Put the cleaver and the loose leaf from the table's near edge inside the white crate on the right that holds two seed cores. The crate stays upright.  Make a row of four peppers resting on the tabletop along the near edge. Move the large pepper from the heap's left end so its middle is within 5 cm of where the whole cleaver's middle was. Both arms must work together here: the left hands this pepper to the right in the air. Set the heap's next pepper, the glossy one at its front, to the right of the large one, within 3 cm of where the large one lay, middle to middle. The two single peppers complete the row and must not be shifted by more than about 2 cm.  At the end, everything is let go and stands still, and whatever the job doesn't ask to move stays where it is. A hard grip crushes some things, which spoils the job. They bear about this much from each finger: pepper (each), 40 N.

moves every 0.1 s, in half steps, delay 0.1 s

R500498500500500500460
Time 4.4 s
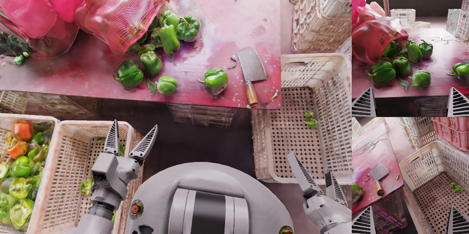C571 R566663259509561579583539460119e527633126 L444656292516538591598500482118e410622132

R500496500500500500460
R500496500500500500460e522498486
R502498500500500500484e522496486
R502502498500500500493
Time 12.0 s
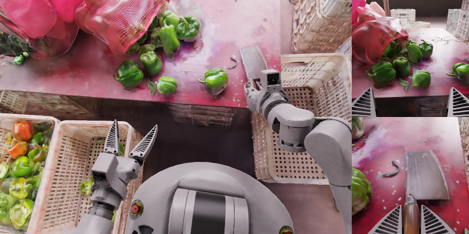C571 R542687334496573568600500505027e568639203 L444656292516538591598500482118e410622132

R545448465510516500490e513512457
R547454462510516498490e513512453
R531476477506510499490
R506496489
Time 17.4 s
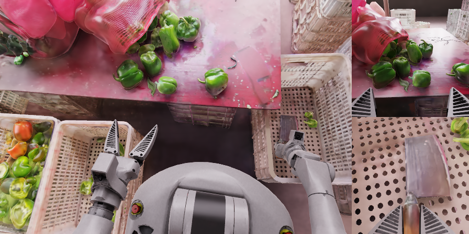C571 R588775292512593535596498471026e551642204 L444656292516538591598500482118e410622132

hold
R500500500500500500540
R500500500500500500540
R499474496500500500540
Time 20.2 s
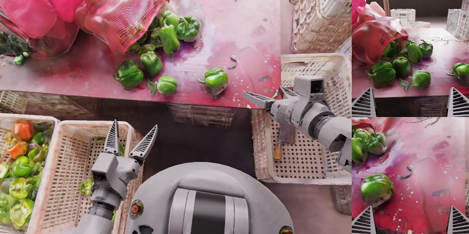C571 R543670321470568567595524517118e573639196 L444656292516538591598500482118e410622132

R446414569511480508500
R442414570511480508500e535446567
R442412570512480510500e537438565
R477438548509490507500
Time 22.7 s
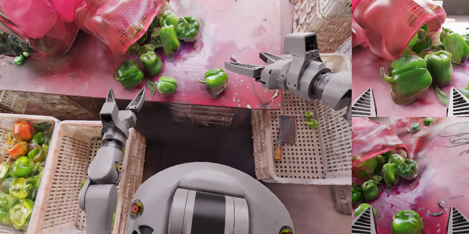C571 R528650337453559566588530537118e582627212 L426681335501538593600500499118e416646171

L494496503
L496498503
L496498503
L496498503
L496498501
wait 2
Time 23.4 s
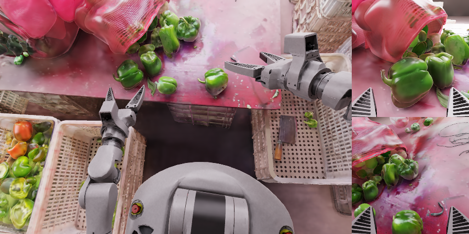C571 R528650337453559566588530537118e582627212 L425681336501537593600500499118e416646172

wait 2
L499506508e499502508
L501518532e498506529
L501530557504502499500e498508551
L503532570506504499500e498508563
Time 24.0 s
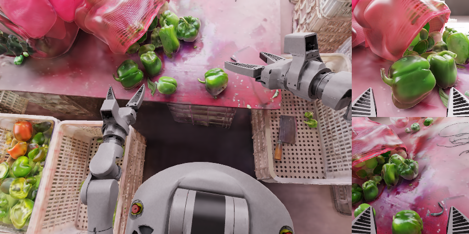C571 R528650337453559566588530537118e582627212 L425684340500537593600500500118e416647175

L502528566506504499500e498506561
L502514548e497502545
L502502524e498500523
L503498508
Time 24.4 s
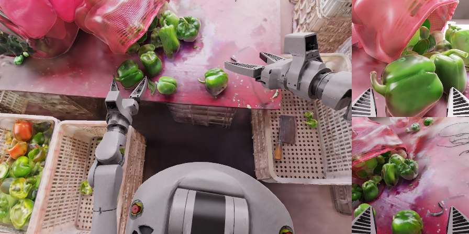C571 R528650337453559566588530537118e582627212 L425689350502534594600500498118e416648185

L504498501
L504500501
L504500501
L504498501
L504498501
L504500501
L504500501
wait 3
L500500500500500500495
L500500500500500500495
L500500500500500500490
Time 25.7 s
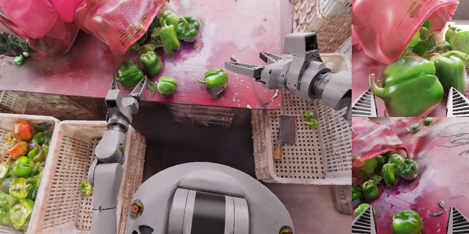C571 R528650337453559566588530537118e582627212 L425688351502534594600500498117e415647186

L500500500500500500490
L500500500500500500490
L500500500500500500490
L500500500500500500490
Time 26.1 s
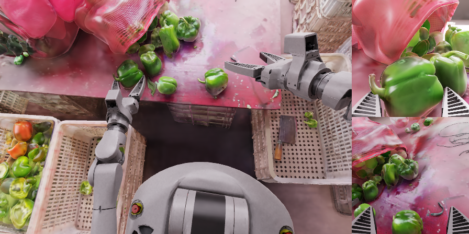C571 R528650337453559566588530537118e582627212 L425688351502534594600499498100e415647186

L500500498500500502490
L498500498500500502490
L498500500500500500490
L498500498500500500490
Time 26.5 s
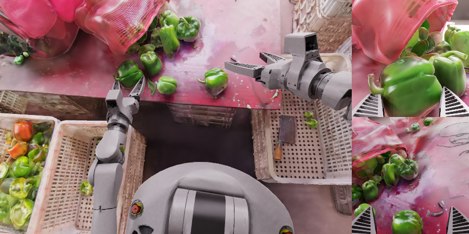C571 R528650337453559566588530537118e582627212 L425688351503534594600499497094e415647186

L498500498500500500505
hold
hold
hold
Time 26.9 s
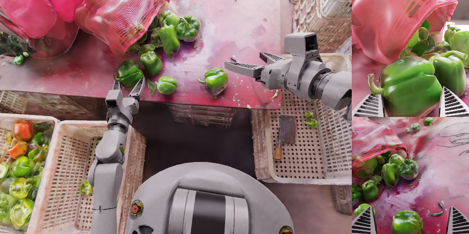C571 R528650337453559566588530537118e582627212 L425688351503534594600499497093e415647186

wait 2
L499482482
L500466464
L504438451500510502500
L507418444503520504500
L510400448505526507500
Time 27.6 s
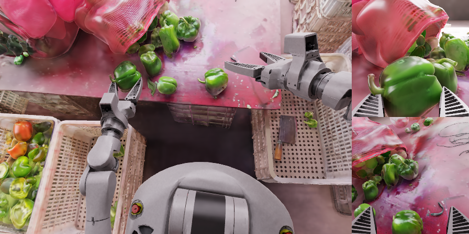C571 R528650337453559566588530537118e582627212 L426679344507533594600500493093e412646179

L515400451503530508500
L510440472501520504500
L505482491500506502500
L506504497
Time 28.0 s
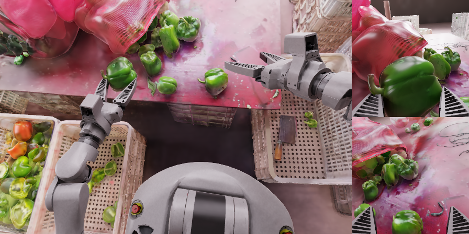C571 R528650337453559566588530537118e582627212 L427663336519531593597505478093e403642173

hold
L504498501
L504498501
L504498501
L502498502
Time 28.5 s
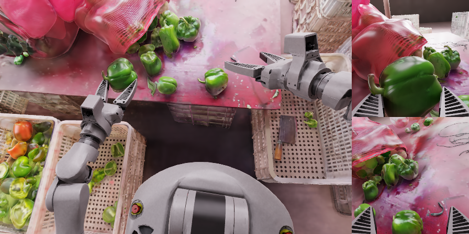C571 R528650337453559566588530537118e582627212 L427664336519532593597504478093e403642172

hold
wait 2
L515498508502504500500e499502508
L555492526504514497500e499506531
L609484548507526495500e500510563
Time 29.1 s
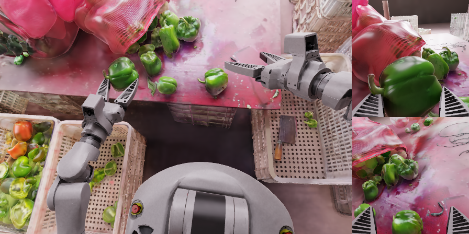C571 R528650337453559566588530537118e582627212 L430663337522531593597504476093e403642175

L652474563514538496500e500510591
L685464568518548497500e502504613
L704458561518554501500e505496633
L710458546519558507500e504484643
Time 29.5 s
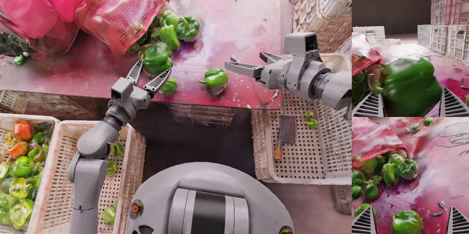C571 R528650337453559566588530537118e582627212 L465660347549522584586503449093e403643192

L697466527520562513500e505470647
L668478510519560519500e504456643
L632494499518556523500e505444631
L592506495517550528500e505438619
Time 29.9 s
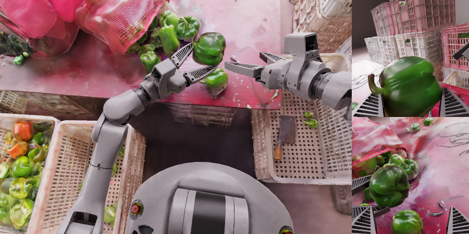C571 R528650337453559566588530537118e582627212 L505657348580520557555517418093e405637219

L554516495515542528500e504436601
L524518498512532524500e500442579
L502518502507522521500e501454557
L493510505504514514500e499470535
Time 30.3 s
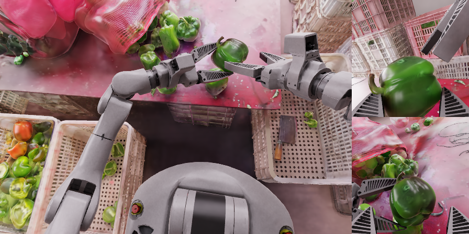C571 R528650337453559566588530537118e582627212 L517661345589531535525531408093e406627237

L493502505503506506500e501486516
L495502505
L496506501
L498506500
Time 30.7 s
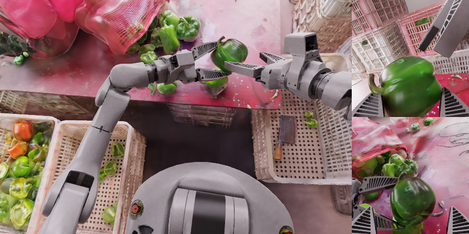C571 R528650337453559566588530537118e582627212 L516661346589533532520533408093e406623241

L498504500
L498504500
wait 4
L505492491
L511482482
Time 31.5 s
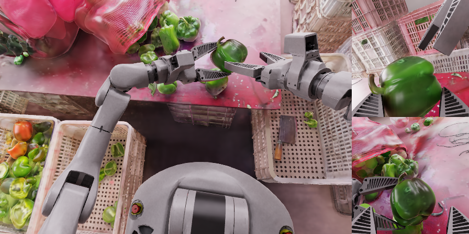C571 R528650337453559566588530537118e582627212 L516662346589534531520534408093e406624240

L519472469
L522466462
L526464457
L526464457
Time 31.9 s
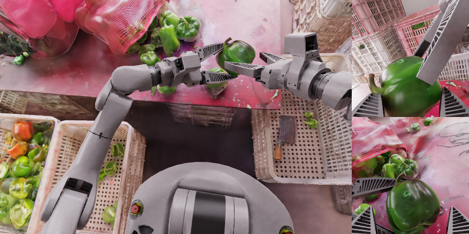C571 R528650337453559566588530537118e582627212 L521655339589534531519534408093e404626237

L512478476
L501494492
L494502503
L496500503
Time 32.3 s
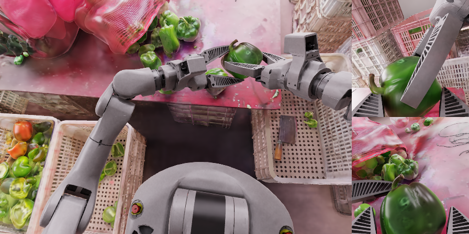C571 R528650337453559566588530537118e582627212 L524652334589534531519534408093e403627235

L497500505
L497500505
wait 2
R500500500500500500495
R500500500500500500495
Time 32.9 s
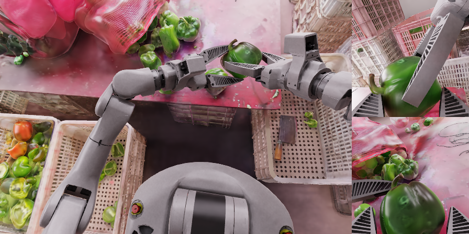C571 R528650337453559566588530537118e582627212 L523652335589534531520534408093e403627235

R500500500500500500490
R500500500500500500490
R500500500500500500490
R498500500500500500490
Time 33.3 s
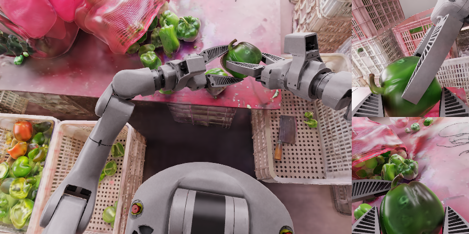C571 R528650337453559566588530537103e582627212 L523652335589534531520534408093e403627234

R498498500500500500490
R498498500500500500490
R498498500500500500490
R498498500500500500490
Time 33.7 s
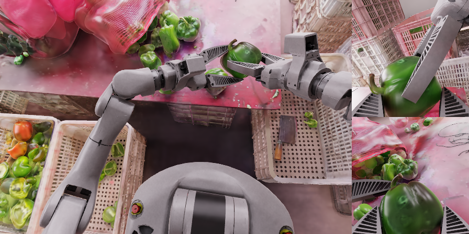C571 R528650337453559566588530536099e582627212 L523652335589534532520534408093e403627234

R498498500500500500495
R498498500500500500495
R498498500500498500495
R498498500500498500505
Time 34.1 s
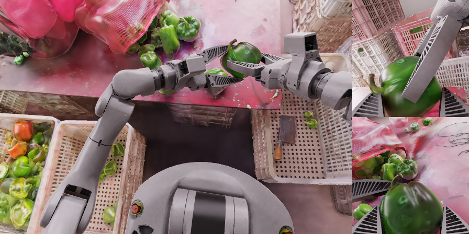C571 R528650337453559566588530536098e582627212 L523652335589534532520534408093e403627234

hold
hold
hold
L500500498500500500517
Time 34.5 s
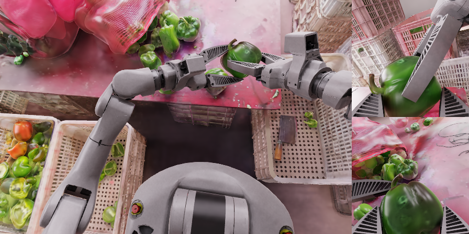C571 R528650338453559566588530537098e582626212 L523652335589534532520534408093e403627234

L500500500500500500517
L481492493500500500512
L463486486
L471492484
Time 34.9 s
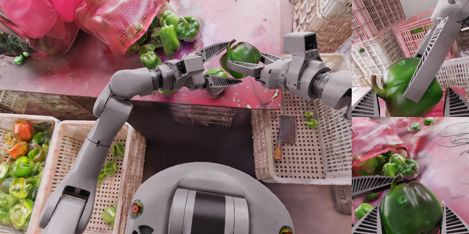C571 R528650337452559565588530537098e582626212 L521650335589534532520534408108e402627234

L475498486
L471492486
L472492488
L478496489
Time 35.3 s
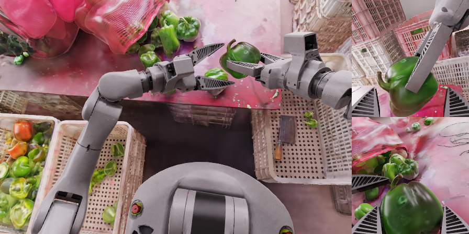C571 R528650337452559565588530537098e582626212 L515648333588534532520534408108e398627231

L482496491
L484496490
L487498492
L489498492
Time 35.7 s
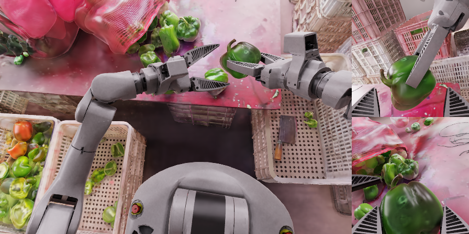C571 R528650337453559565588530537098e582626212 L512647331588534532520534408108e396627229

L489496492
L489496492
L491498495
L497500496
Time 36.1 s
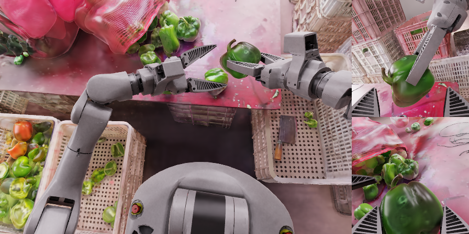C571 R528650337453559565588530537098e582626212 L510646331588534532520534408108e394626228

hold
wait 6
R505510503496504501500e496500503
R517536516488510502500e494496513
R528568526478516503500e488490526
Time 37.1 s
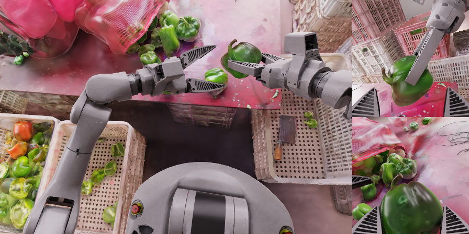C571 R529652338454560565589531534098e581626213 L510646330589534532520534408108e394626228

R546590533472524502500e486482537
R557602529468528501500e482478541
R566604520465530499500e483474543
R566594510467528497500e483472543
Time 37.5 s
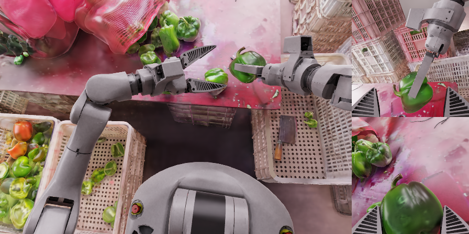C571 R539672343464573558593536512098e579623219 L510646330589534532520534408108e394626228

R557572503473522496500e485476535
R536540500484514499500e491484522
R512510500494506499500e495494509
hold
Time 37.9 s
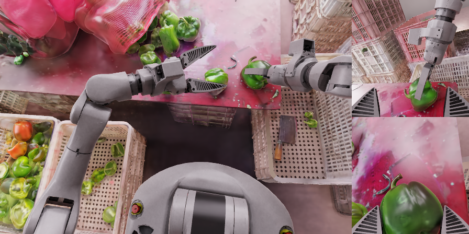C571 R549686343473583549594534494098e576619225 L510646330589534532520534408108e394626228

R494498499
R494498499
R494498499
R494498499
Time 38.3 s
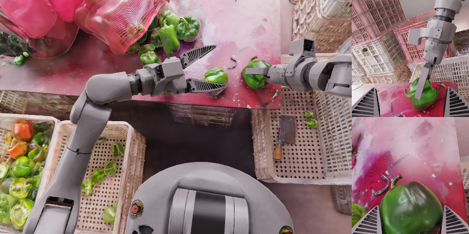C571 R549686343474583549594534493098e576619225 L510646330589534532520534408108e394626228

hold
hold
R500500500500500500522
R500500500500500500522
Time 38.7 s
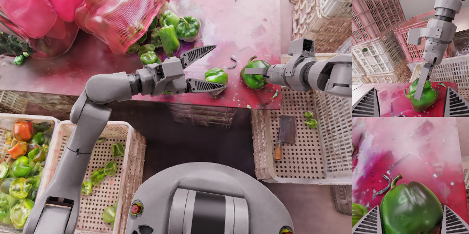C571 R549685343473583549594534493101e576619225 L510646330589534532520534408108e394626228

R500500500500500500515
hold
R505488493504498497500
R508474487509496494500
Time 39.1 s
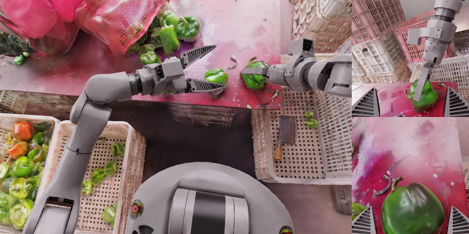C571 R548685343473583550594534494118e577619225 L510646330589534532520534408108e394626228

R518464475513494490500e551510451
R521456468516494485500e560506442
R531452469520494483500
R527452467518494485500
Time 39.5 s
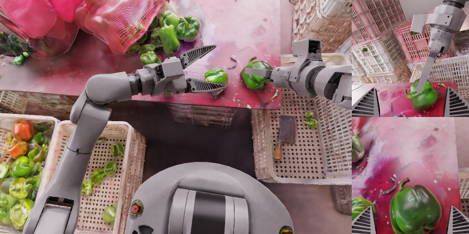C571 R549676340476580556596529501118e584621218 L510646330589534532520534408108e394626228

R521476478511496490500
R511498490
R506504497
R506502501
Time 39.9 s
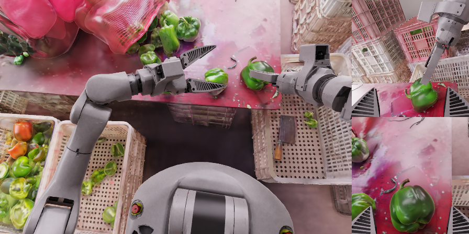C571 R552670335479576561597522506118e590621211 L510646330589534532520534408108e394626228

R506500501
R506500501
hold
hold
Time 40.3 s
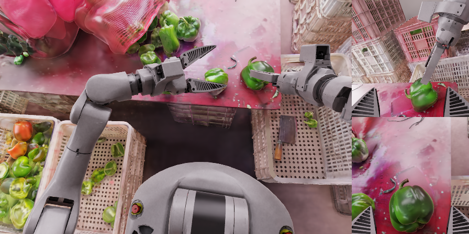C571 R553670335479576561597522506118e590621210 L510646330589534532520534408108e394626227

hold
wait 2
L484504501498492498460
L466510501494484499460
L447520498490474500460
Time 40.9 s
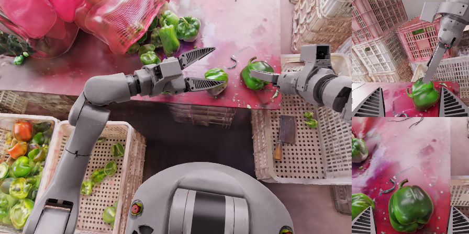C571 R553670335479576561597522506118e590621210 L507646331588534535524533409078e393627225

L435524498488468498484
L432530495485466496492
L434532494485466496500
L436530494485466496500
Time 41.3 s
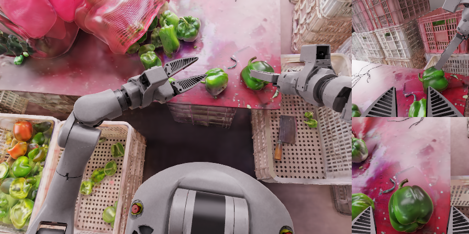C571 R553670335479576561597522506118e590621210 L494649332578536551545525414049e390631213

L434530494485466496500
L435530496485466496500
L435530496485466496500
L435530498487466496500
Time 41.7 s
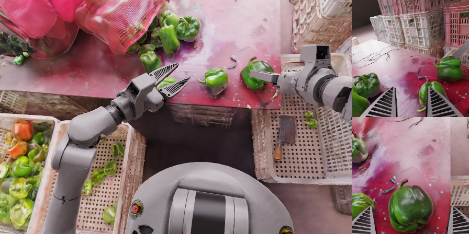C571 R553670335479576561597522506118e590621210 L480654332565539565565516426049e391635201

L433532500488464498500
L433534500488464498500
L433532500488464498500
L431534501487464496500
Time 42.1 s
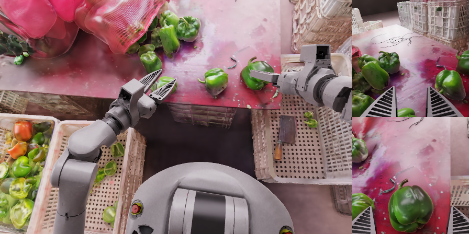C571 R553670335479576561597522506118e590621210 L466660332548545576581509443049e396640193

L431534501487464496500
L438532502488466498500
L448528502489472498500
L460520502493478497500
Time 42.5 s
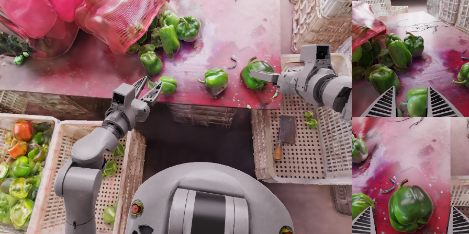C571 R553670335479576561597522506118e590621210 L454667332530551580593503463049e404644189

L476508504498486498500
L480506503498488500500
L476510504496488501500
L480510503496488499500
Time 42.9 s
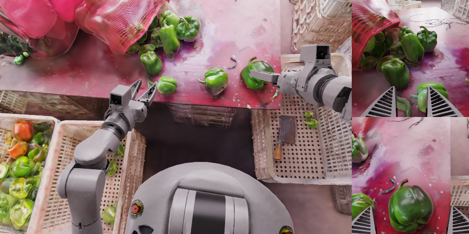C571 R553670335479576561597522506118e590621210 L448670332523553582596501472049e409646189

L482506503498490498500
L484506503498492500500
L483506505498492500500
L486504504498494500500
